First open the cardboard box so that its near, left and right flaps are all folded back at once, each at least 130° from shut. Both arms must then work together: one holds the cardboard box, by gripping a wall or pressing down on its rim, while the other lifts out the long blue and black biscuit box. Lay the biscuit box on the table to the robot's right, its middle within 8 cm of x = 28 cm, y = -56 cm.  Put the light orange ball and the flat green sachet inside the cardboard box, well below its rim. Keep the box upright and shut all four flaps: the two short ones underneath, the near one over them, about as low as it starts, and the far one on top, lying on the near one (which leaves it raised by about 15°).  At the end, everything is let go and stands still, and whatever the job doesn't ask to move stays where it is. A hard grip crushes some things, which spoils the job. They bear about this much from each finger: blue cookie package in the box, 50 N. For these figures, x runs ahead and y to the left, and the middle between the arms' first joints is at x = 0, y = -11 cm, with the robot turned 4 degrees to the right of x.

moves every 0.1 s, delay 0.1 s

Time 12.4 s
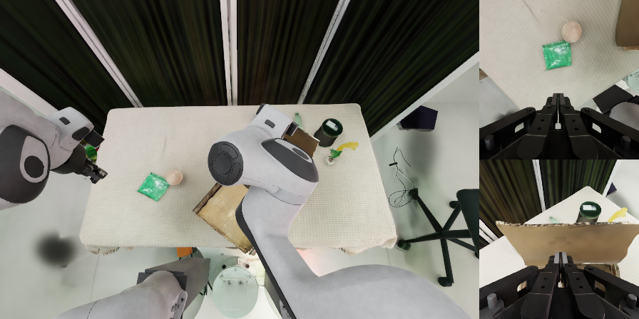C569 R530643325540576551578500438001e550551196 L409640297500600500578500438001e441557183

R523502531494500504499
R516501522496500503499
R510505517495499504499
R513507518493500506499
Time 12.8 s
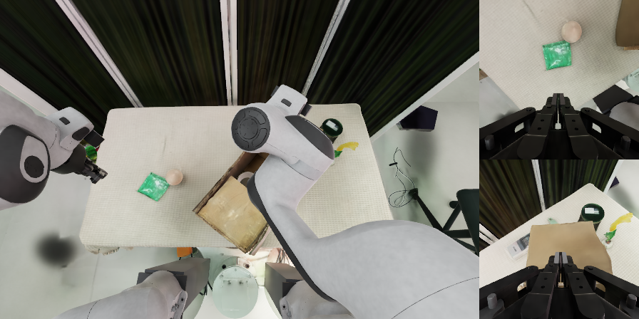C569 R537644334536581546578500438001e551550204 L409640297500600500578500438001e441557183

R520507524493500506499
R509507512489500508499
R494506493486499511499
R488503481484499513499
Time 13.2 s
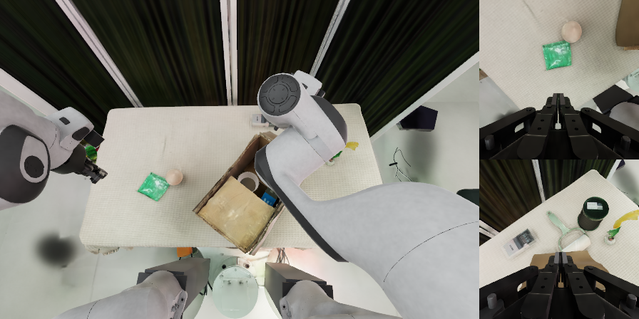C569 R542648339526591532578500438001e553550211 L409640297500600500578500438001e441557183

R490504480484500512499
R488507475484500512499
R484506476484500512499
R486507476484500513499
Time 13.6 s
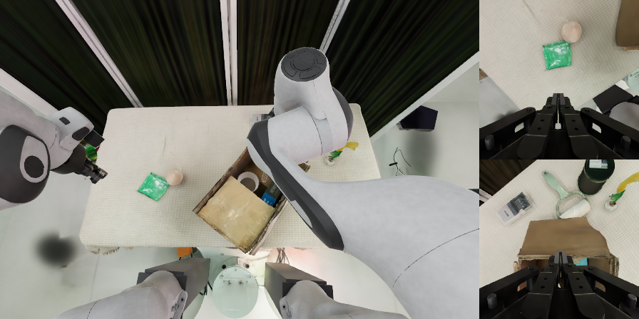C569 R537650329509599511578500437001e554550211 L409640297500600500578500438001e441557183

R487508477484499513499
R486510478485499513499
R485512478485500512499
R485514477484500512499
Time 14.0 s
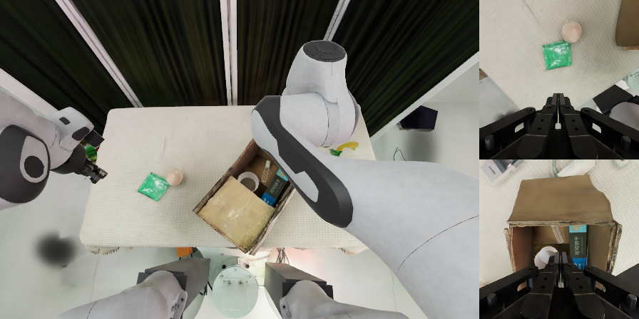C569 R531655319491599489578500438001e554551215 L409640297500600500578500438001e441557183

R486516477484500512499
R486518478485500512499
R486520479485500512499
R486521479485500513499
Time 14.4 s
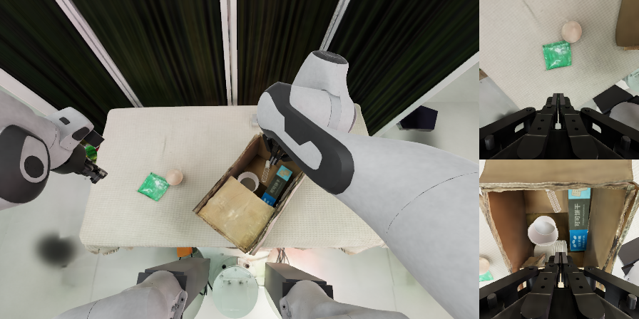C569 R526662309475591467578499438001e554552222 L409640297500600500578500438001e441557183

R487521480485500513499
R486522480487500511499
R485522480488499509499
R485524482494500505499
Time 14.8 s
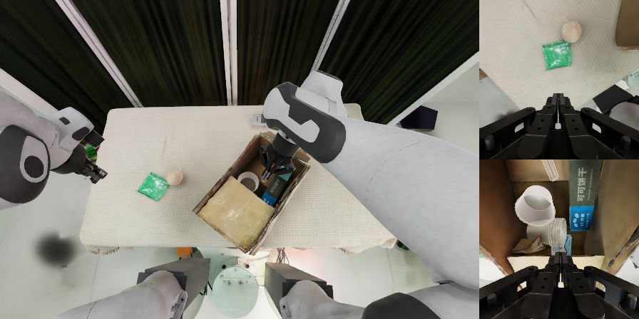C569 R520672300461578450578499438001e554555231 L409640297500600500578500438001e441557183

R486525483
R486524484
R486522485
R488522488
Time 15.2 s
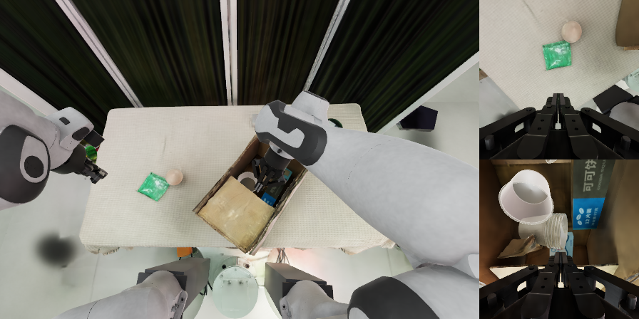C569 R515682293460576449578499438001e552556234 L409640297500600500578500438001e441557183

R489522487
R492498491
R496473497
R499466502
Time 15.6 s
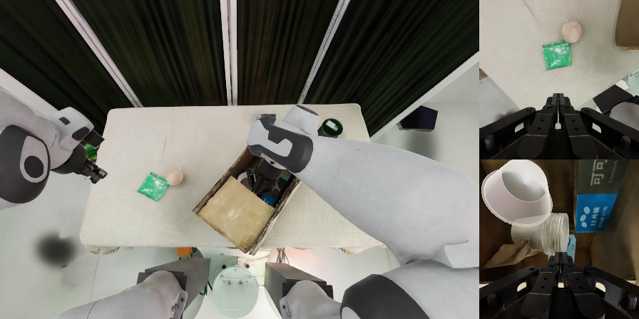C569 R512683290460576449578500438001e552556233 L409640297500600500578500438001e441557183

R499469497
R496475493
R496474494
R493470491
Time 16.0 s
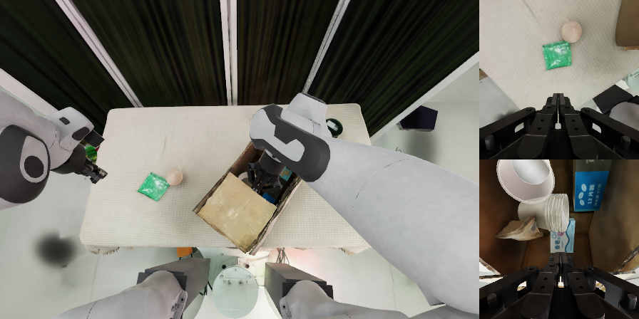C569 R511670289460576450578500437001e553553224 L409640297500600500578500438001e441557183

R491472487
R488469485
R492477490
R491481487
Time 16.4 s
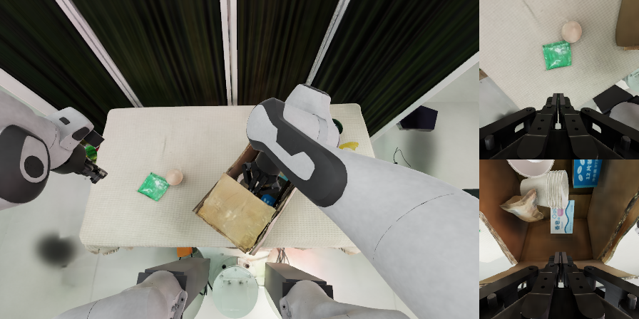C569 R507658284460577450578500438001e554551214 L409640297500600500578500438001e441557183

R487482483
R482474478
R487480485
R488487484
